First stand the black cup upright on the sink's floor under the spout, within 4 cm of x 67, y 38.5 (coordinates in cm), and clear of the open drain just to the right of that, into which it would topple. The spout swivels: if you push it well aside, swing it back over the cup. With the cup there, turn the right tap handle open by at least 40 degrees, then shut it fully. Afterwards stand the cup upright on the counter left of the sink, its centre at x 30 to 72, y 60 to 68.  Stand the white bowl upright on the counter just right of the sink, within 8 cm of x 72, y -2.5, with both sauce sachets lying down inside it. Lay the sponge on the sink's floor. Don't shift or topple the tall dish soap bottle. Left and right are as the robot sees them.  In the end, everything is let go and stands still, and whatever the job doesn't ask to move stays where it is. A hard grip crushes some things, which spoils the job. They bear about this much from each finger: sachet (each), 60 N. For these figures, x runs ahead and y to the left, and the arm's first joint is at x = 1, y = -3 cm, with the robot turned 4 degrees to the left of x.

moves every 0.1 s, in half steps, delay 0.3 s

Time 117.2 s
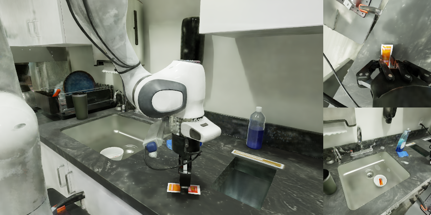C515 R515593369500600499510501599034e436448338

R382464630497484501490
R384468629497484501490
R385474627497480501490
R386480629499476502490
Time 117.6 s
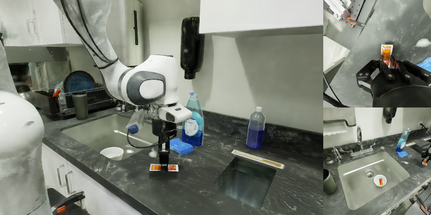C515 R501590391501600500502500600034e430447338

R389492633499474504490
R392504636499470504490
R397524635496474505490
R400542638496480505490
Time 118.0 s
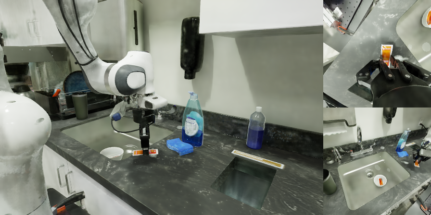C515 R484587411503600500489500599034e427447340

R405560640496484505490
R409570644498488506490
R408580646498490506490
R410584646498492506490
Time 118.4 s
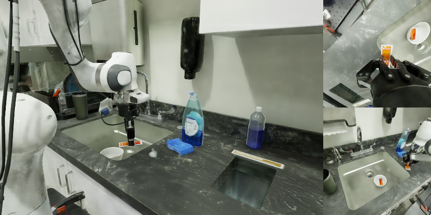C515 R467589430503600501475500597034e428448349

R410588646497492503490
R412590645497492503490
R422592636497490501490
R432594626498490499490
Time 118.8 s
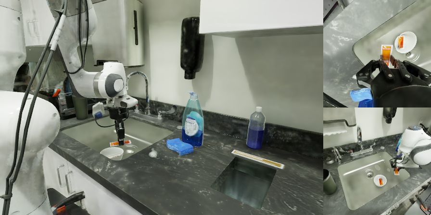C515 R453599450501600501468499595034e432454367

R454592598498492499490
R471588575
R490576547
R501564526
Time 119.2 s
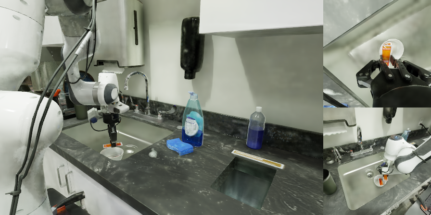C515 R439611467499600501463499593034e433463384

R506552513
R509542505
R508536501
R506532500
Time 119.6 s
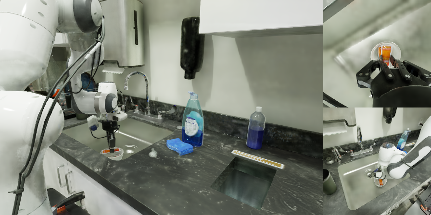C515 R435622473497600500462499592034e434472394

R506520500
R506512502
R508506503
R508502503
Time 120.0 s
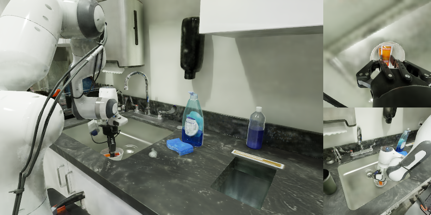C515 R435627473497600500462498592034e434475397

R508502503
R508502503
R505502504
R503500503
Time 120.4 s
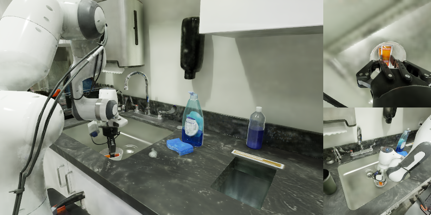C515 R435628473497600500462499592034e434476398

hold
hold
hold
R501500496
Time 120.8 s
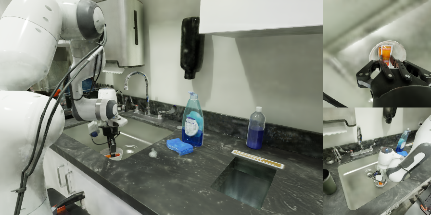C515 R436629474499600501462499592034e433476398

R501500496
hold
R501498498498500499514
R501498498500500500513
R501498498500500500513
R501498498500500500507
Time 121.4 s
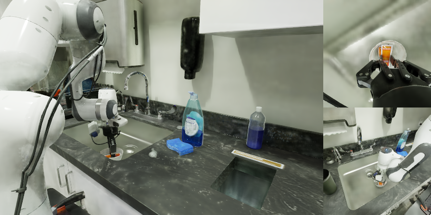C515 R436629473499600500462500592034e433476398

R498488499
R498476499
R498450499
R498424499
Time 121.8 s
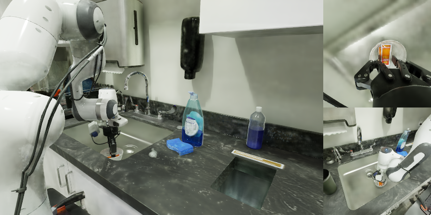C515 R436629473500600500462500592047e433476398

R491418507499498496485
R482422515496498492485
R467436533491496482488
R458450553487496472500
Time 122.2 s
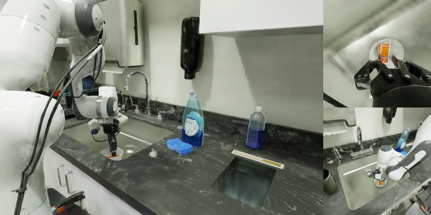C515 R437624474500600500462500592046e432474397

R454478562484496467500
R452504568483494464500
R465530556485494471500
R479546546487496476500
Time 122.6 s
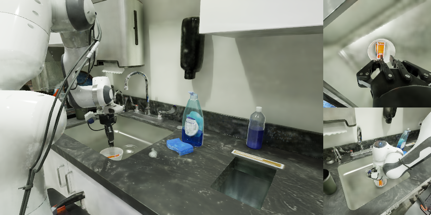C515 R433614479510599495460509591032e427472395

R495542532492498487500
R503530522496500492500
R504516514
R502506507
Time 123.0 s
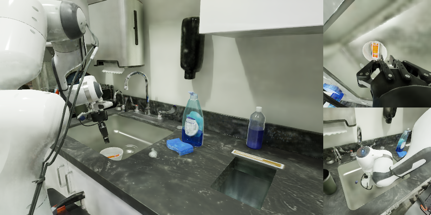C515 R427615485525596488460521589032e418477400

R499502504
R495502502
R493504502
R494504500
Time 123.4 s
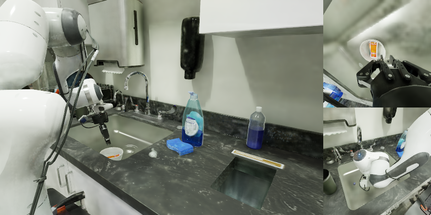C515 R428618487527595487461523589032e417481403

R496504499
hold
hold
hold
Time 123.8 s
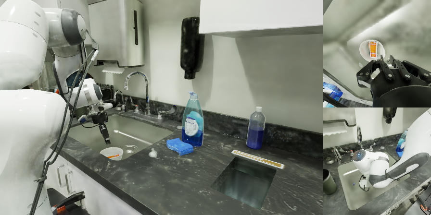C515 R428618487528595487461523589032e417481403

hold
R503514499497500501500
R508528496
R512546491495500502500
R516558491495500502500
R515556495
R513550498497498503500
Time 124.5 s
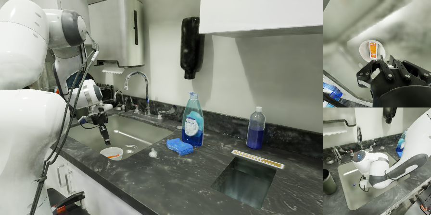C515 R428620487528595486461524589032e417482404

R507532505
R503518510
R500508511
R501502509502496505500
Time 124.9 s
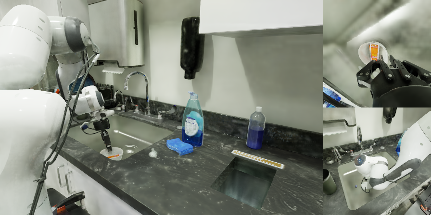C515 R430627484528594482462528588032e417486406

R500502506
R501502504
R499502504502498505468
R497504501501500503468
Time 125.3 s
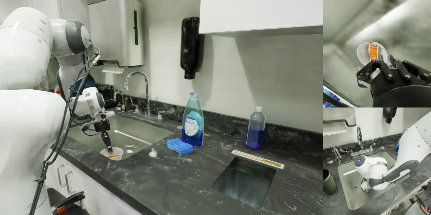C515 R431628485528594482462528588032e417488407

R496504499501500503471
R493504495499500502480
R493504495499500502489
R495504496499502502493
